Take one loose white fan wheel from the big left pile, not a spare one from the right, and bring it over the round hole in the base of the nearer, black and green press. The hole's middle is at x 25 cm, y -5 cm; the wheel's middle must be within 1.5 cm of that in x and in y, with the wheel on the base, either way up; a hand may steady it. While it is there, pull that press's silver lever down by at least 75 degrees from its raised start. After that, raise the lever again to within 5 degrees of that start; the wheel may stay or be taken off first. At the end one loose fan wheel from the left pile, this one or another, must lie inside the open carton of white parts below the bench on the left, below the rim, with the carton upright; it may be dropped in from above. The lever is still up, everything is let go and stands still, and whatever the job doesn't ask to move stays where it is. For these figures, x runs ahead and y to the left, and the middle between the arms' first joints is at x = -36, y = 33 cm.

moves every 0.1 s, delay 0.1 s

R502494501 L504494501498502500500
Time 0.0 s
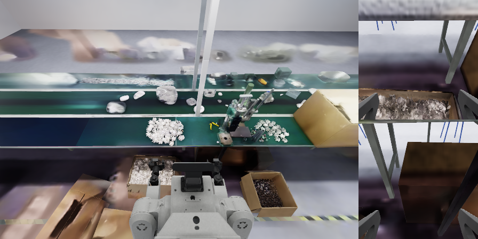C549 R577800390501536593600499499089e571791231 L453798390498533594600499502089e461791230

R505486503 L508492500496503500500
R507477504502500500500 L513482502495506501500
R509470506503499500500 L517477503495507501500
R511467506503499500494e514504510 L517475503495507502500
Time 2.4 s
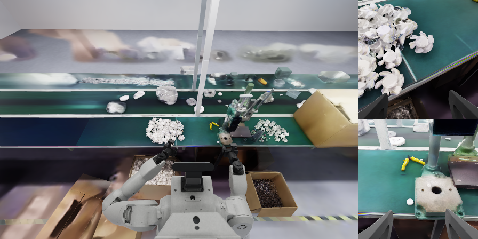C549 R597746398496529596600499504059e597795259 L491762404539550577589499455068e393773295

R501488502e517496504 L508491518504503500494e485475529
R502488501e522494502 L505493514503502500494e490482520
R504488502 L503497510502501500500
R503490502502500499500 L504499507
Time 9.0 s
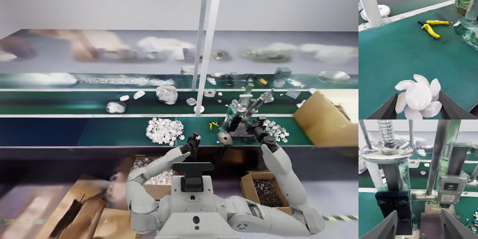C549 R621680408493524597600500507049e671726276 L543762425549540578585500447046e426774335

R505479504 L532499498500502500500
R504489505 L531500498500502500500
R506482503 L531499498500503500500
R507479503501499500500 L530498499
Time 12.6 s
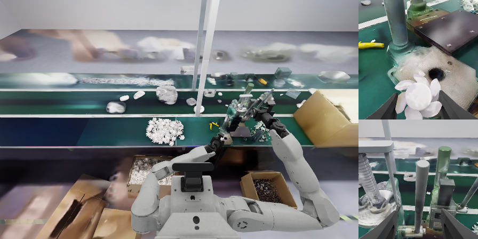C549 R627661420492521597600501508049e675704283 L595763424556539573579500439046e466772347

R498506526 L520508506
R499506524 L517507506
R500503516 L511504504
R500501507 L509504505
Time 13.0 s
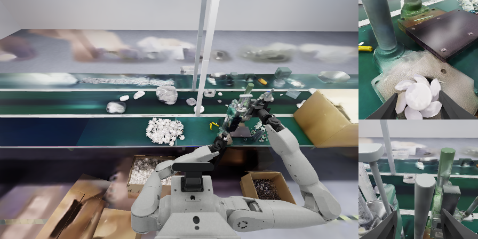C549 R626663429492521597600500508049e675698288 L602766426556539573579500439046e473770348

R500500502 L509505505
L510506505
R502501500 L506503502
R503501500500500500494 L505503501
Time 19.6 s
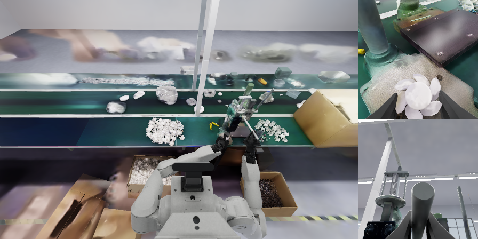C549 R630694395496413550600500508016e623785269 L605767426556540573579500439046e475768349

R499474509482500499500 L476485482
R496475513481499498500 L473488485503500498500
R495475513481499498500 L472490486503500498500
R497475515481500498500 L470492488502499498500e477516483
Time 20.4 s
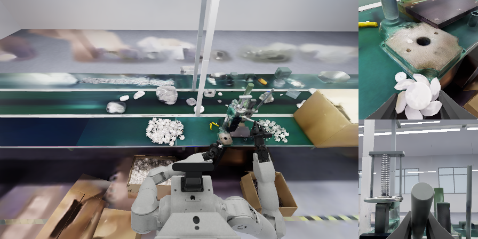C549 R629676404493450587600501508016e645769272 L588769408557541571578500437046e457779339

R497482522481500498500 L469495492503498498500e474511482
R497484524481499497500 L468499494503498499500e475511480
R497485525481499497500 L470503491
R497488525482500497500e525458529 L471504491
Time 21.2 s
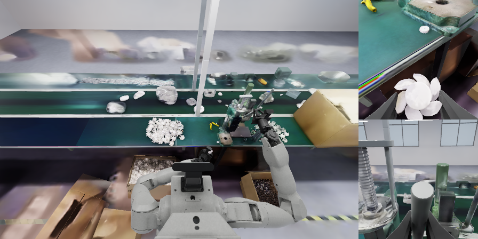C549 R627665421492496600600501508016e665738291 L566778400556543571579500438046e438784326

R499495516489500498500e519444502 L473508500498494500500
R498496513490500499500e517444497 L474511499499496500500
R498498513491500498500e515445496 L472509504500496500500
R499498510492500498500 L470509508500495500500
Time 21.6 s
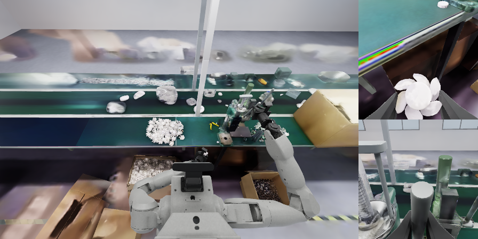C549 R627664426492510599600501508015e671720292 L557786398551548571582499442046e433787318

R499499508494500498500 L471507508501495500500e485503483
R500499506496500499500 L473507506501496499500e486503481
R500501505496500499500 L474510503500496499500
R499500503 L473511504500496500500
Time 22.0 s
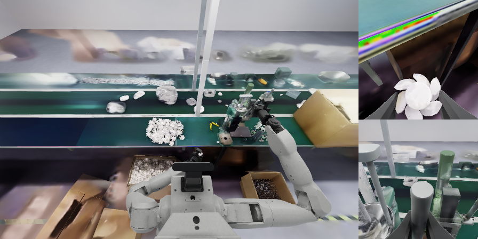C549 R626663429491518598600501509015e674707292 L546793399547551572584498446046e426787312

R499500502 L473509506500496500500
L472507508501496500500
Re501492498 L472507508501495500500
R500501501499500499525e501493498 L472509507500496500500e487500484
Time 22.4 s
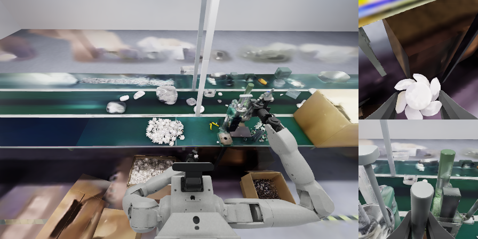C549 R626663430491519598600501509015e674704291 L537801399544555572586498449046e420787307

R500506502498500499525 L473510506500496500500e489500483
R499501500499500501518 L473511506500496501500
R500494498 L473513506500496501500
R500494493 L471511508501495501500
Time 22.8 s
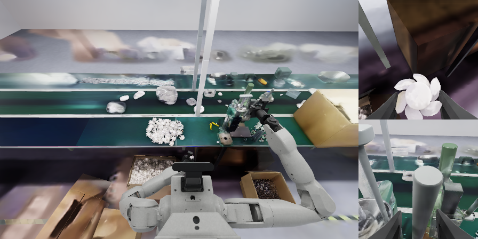C549 R626666431492522597600499508039e674703291 L528808398541558571588497452046e415786301

R500499489 L471509508501495501500
R502501487 L472510508501496501500
R500501486 L472510508501496500500
R500499485e498515496 L471510509500496501500e490497488
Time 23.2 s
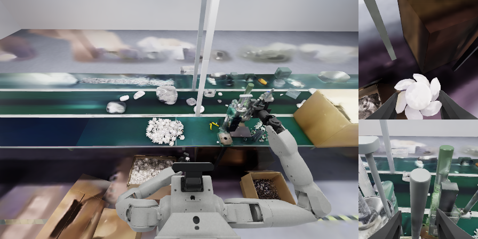C549 R627664426492522597600500508039e673709291 L519816398537561570590497456046e410785297

R500499485e499510494 L471510508500496501500e492498488
R500504486 L473511507500496501500
R498507487 L474512506501496501500
R499507488 L473511508501496501500
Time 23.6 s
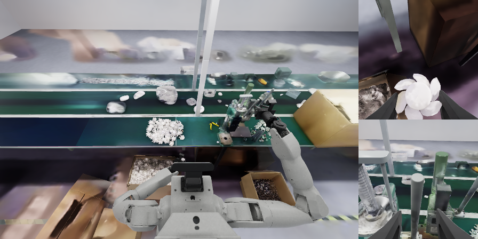C549 R628659420493519598600499507039e673713290 L509824399533564569591497460046e406783293

R500502487e499507493 L473510508501496501500
R500500491e501498491 L472509510501496501500
R499505498 L472509509501496501500
R497508502 L472510509500496501500
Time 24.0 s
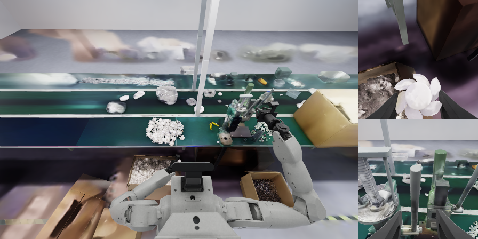C549 R629658415493519598600500507039e672717288 L499832398529567568593497463046e403782290

R497507501 L472510509501496501500
R498502500 L473510509501496501500e495498492
R498502500e502490494 L473510509501496501500e496499492
Re503489493 L474511508500496501500
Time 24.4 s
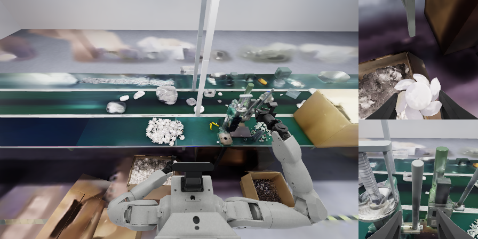C549 R628661416492520598600500508039e673716287 L489839399525570566595497468046e400780288

R499504501 L474511508501496502500
R497505502 L473510509501496502500
L473509510501497501500
R500494498 L472509511501497501500
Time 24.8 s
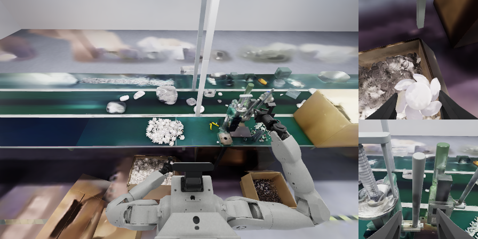C549 R628663417493523597600500508039e673714286 L480848398521574564596498471046e398779285

R501496499 L471509511501496502500
Re502492495 L472509510501496502500
Re502492495 L475509510501496501500
R499506502 L484502510502498500500e501501497
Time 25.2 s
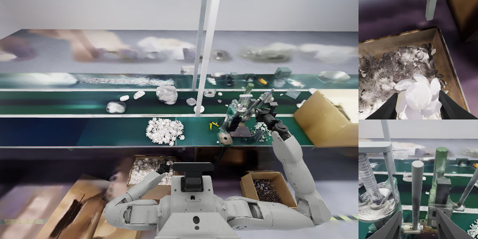C549 R628660416493520598600500507039e673713285 L470855398517576562597499475046e396778284

R499502501 L485500511502498501500e501501497
L485501510502498501500
R501496499 L487503509502498501500
R500498499 L491498510503498500500
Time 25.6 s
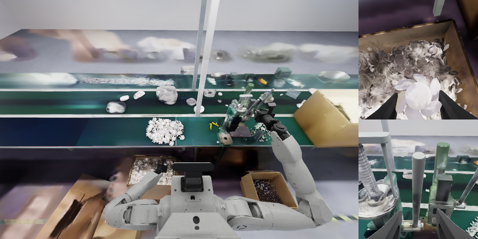C549 R628663417492522597600500508039e674712285 L463860399514578561597500478046e396778283

R500498499 L493496510503499500500
Re501493496 L494496509
Re501493496 L491495511503498501500
R499503501 L491494512503498501500
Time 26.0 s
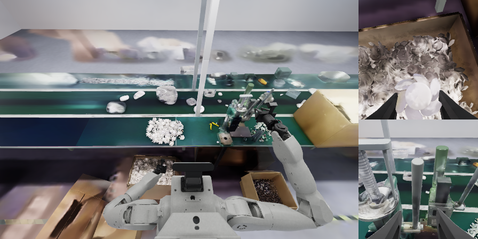C549 R629660416493520598600500507039e674712284 L461863398514579560598499478046e396778283

R499503501 L493495510503499500500
L493495511503499500500
R501497499 L492495511503499501500
L494493511503499501500
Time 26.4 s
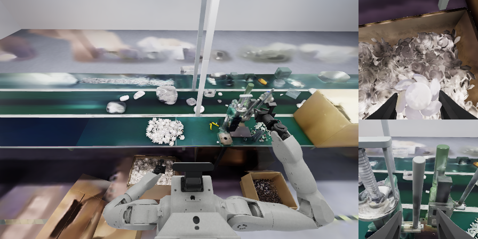C549 R628662416492521597600500508039e674711284 L459865398513579560598500479046e396778283

L497491511503499500524
L498489511504499500524
L499489512504499500517
L499489511504500500500
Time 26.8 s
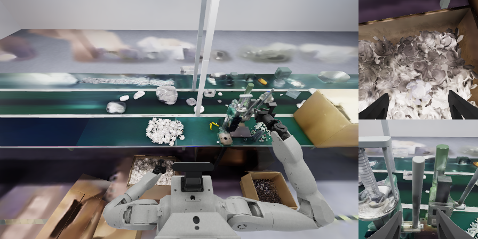C549 R628662416492521597600500508039e674710284 L458865398512580559598500480068e396778283

L499489511504500500500
L499492509
L500495505
L501497502
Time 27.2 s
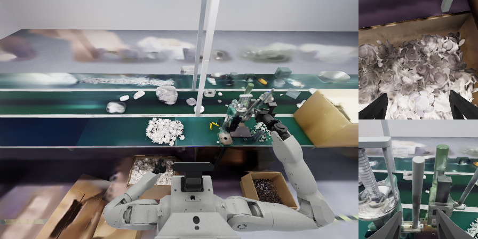C549 R628662416492521597600500508039e674710284 L457864399512578561598500481069e396778283

L501497502
L500498501
hold
hold
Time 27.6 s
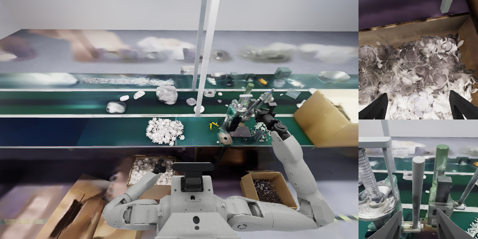C549 R628662416492521597600500508039e674710284 L457864400512578561598500480069e396778283

hold
hold
hold
hold
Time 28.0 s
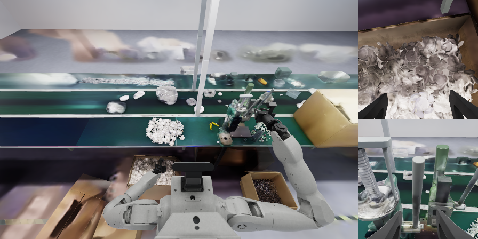C549 R628662416492521597600500508039e674710284 L457864400512578561598500480069e396778283

hold
hold
hold
hold
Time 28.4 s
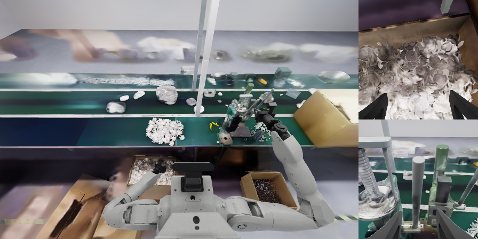C549 R628662416492521597600500508039e674710284 L457864400512578562598500480069e396778283

hold
hold
hold
hold
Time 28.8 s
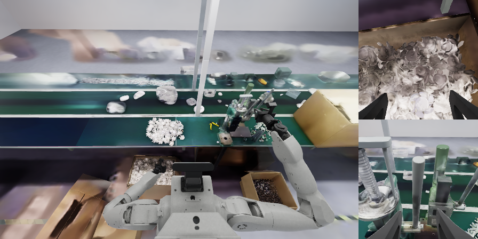C549 R628662416492521597600500508039e674710284 L457864400512578562598500480069e396778283

done
